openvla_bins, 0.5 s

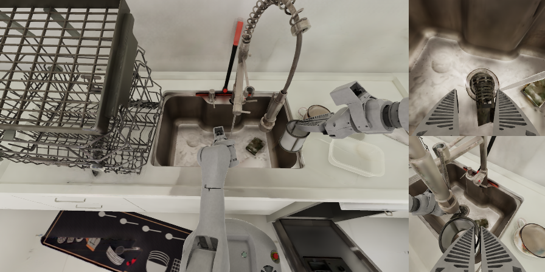R 330 -39 647, -36 3 93, 78 -54 32, 10. L 72 64 933, 1 3 100, 98 -18 0, 83. Camera 931, -1 -51 -86

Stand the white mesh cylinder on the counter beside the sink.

190 43 162 137 141 161 9 143 145 140 113 113 126 177
